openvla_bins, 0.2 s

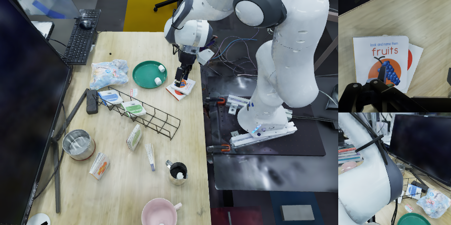R 62 -143 1119, -15 81 57, -42 47 -77, 88. Camera 972, 0 -50 -87

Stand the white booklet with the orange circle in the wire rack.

136 118 136 136 130 131 254
